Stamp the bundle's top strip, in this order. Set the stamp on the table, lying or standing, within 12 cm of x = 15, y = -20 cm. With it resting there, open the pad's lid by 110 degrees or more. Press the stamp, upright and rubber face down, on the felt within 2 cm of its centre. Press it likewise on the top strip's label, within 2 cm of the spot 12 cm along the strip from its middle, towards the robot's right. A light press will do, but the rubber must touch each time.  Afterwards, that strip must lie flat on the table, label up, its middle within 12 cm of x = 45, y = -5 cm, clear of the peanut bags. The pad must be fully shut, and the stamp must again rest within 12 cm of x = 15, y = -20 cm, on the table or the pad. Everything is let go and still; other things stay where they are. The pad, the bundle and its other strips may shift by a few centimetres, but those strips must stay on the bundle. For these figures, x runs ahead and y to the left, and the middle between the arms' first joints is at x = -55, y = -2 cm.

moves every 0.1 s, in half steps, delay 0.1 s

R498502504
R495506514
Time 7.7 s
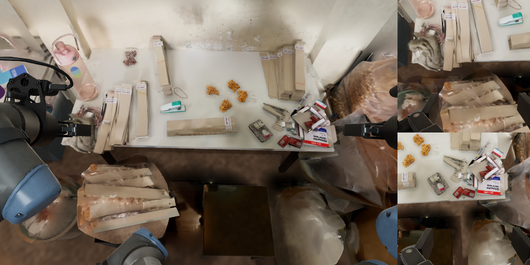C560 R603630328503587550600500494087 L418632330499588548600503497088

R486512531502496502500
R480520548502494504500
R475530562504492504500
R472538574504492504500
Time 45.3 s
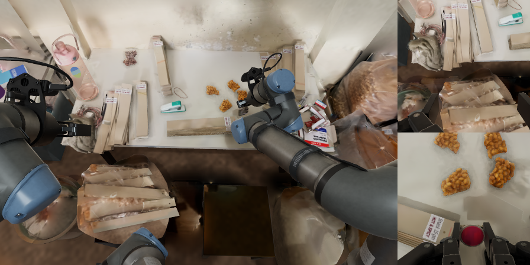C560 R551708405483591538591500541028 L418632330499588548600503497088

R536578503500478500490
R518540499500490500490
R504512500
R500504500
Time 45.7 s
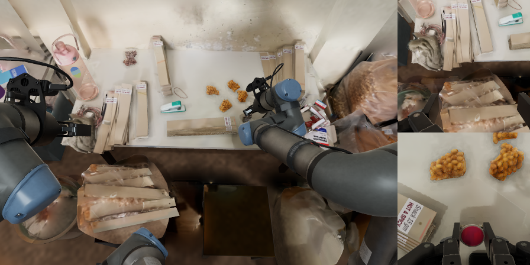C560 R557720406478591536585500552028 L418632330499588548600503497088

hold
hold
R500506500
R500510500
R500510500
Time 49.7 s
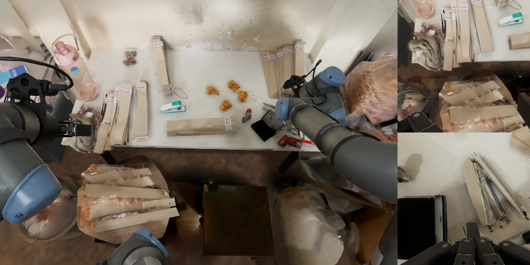C560 R595726405475596515585514551000 L418632330499588548600503497088

R479502486
R473486484
R473476484
R471470484
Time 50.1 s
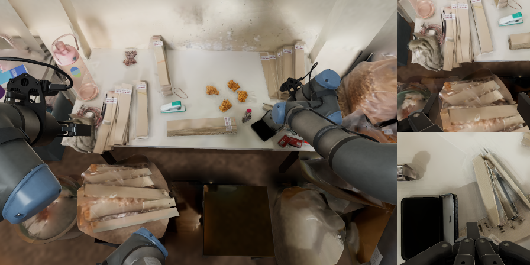C560 R591726402475596515585514551000 L418632330499588548600503497088

R471472482
R473476484
R475480484
R481488487
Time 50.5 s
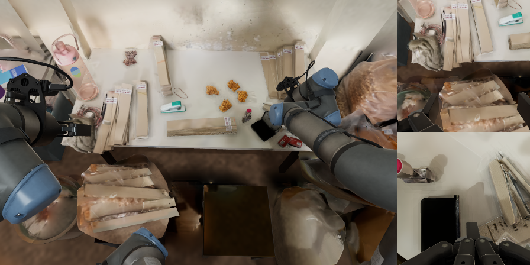C560 R586722399475596515585514551000 L418632330499588548600503497088

R479490488
R479490488
R481490489
R481496489
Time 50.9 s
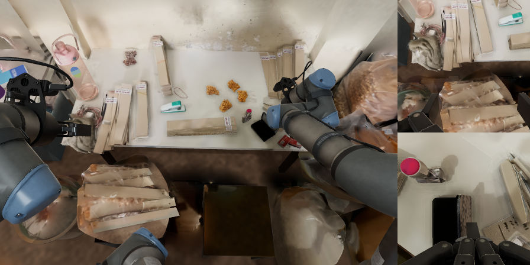C560 R583720397475596515585514551000 L418632330499588548600503497088

R479504488
R473508484
R475510484
R483506489
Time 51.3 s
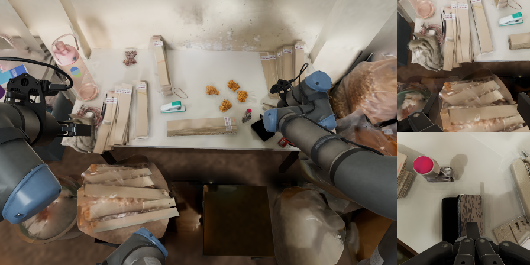C560 R578721394475596515585514551000 L418632330499588548600503497088

R485510491
R483514491
R479520488
R481524489
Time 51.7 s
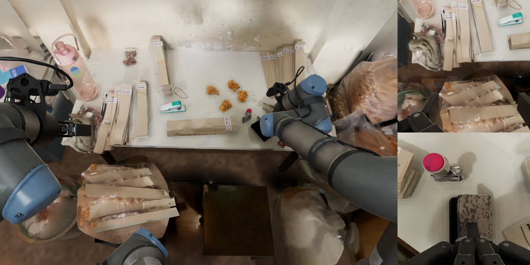C560 R575723393475596515585514551000 L418632330499588548600503497088

R485528491
R487530491
R489528493
R489528493
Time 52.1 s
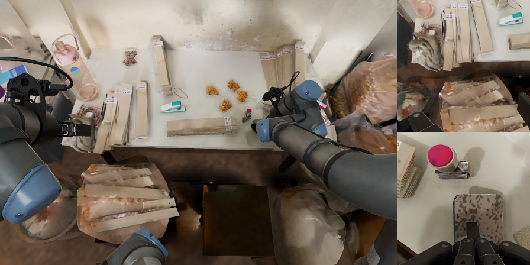C560 R572728391475596515585514551000 L418632330499588548600503497088

R492524495
R494524496
R498516498
R498514498
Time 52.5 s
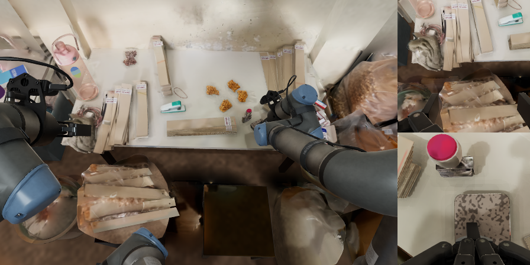C560 R571732390475596515585514551000 L418632330499588548600503497088

R500488498
R500468500
R514428479500498500540
R529404460500500500540
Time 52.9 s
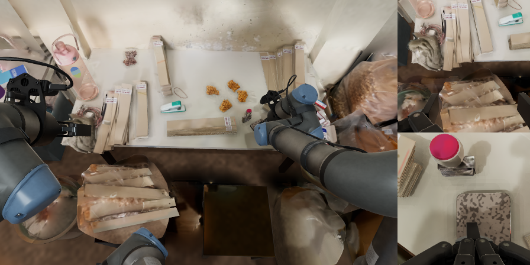C560 R571729390475596515585514551000 L418632330499588548600503497088

R538384447500500500540
R536382451500500500540
R522422472502500500540
R509466487502500500540
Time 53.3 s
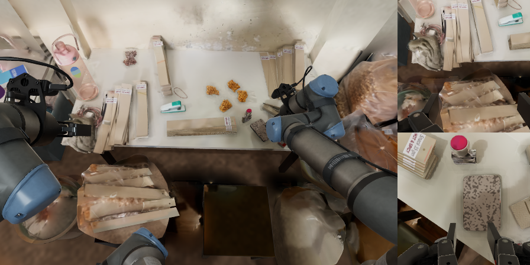C560 R576712382475596514584514552038 L418632330499588548600503497088

R500500500500500500537
R500500500500500500524
R500500500500500500512
hold
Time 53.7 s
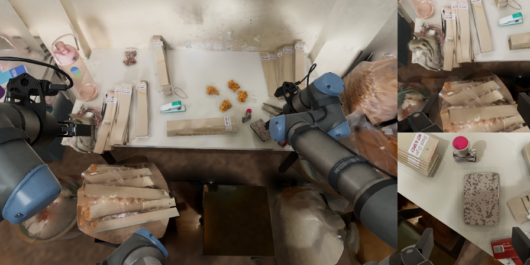C560 R577708381475596515584514552087 L418632330499588548600503497088

hold
hold
L500500500501514508470
L500500500499526514470
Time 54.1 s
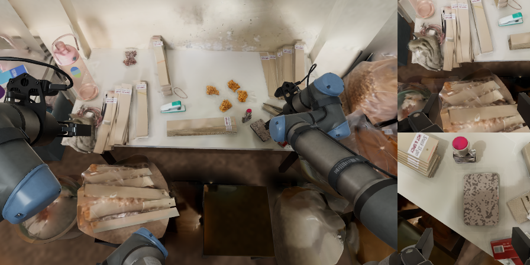C560 R577708381475596515585514552087 L418632330499588548600503496087

L500500500500536520471
L500500500500536520487
L500500500501524512500
L500500500500510504500
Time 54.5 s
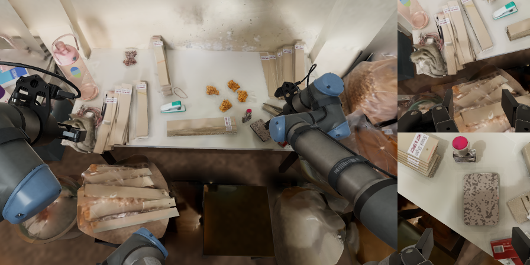C560 R577708381475596515585514552087 L418632330499588548596514476058

hold
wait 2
L500502506500502500500
L502508526498508498500
L506518554498520496500
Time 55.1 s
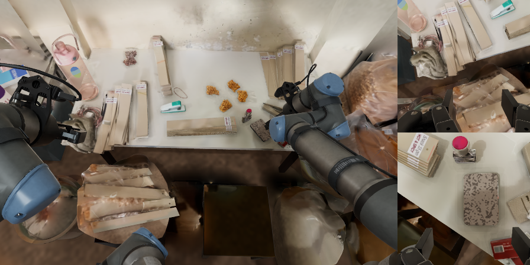C560 R577708381475596515585514552087 L418633331500588548595515473058

L515530585498530494500
L525544608497540492500
L538562629497546490500
L556584644497552490500
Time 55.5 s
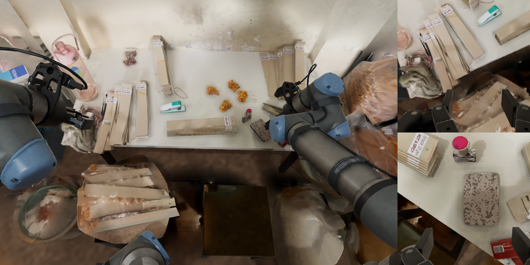C560 R577708381475596515585514552087 L421639347512588545589510455058

L580606652497556488500
L604628652497560486500
L626648644497562484500
L645666631497560486500
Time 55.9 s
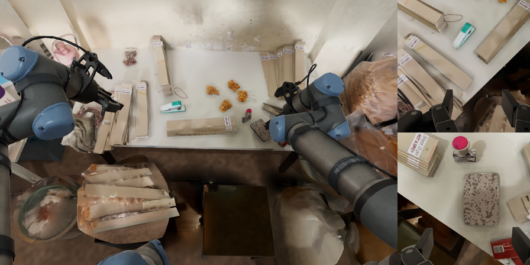C560 R577708381475596515585514552087 L434655371531588537571504430058

L661678612499558486500
L671686585499556486500
L671686559499552484500
L665678535497548486500
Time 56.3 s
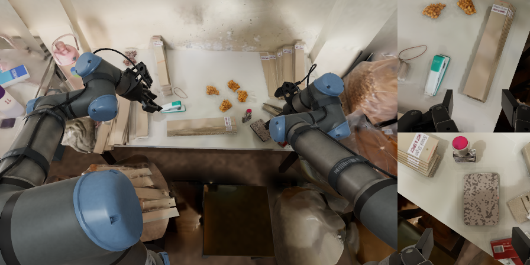C560 R577708381475596515585514552087 L462687392550584520541498409058

L650662516497540488500
L626636500497534490500
L594604493499524492500
L558564493500514494500
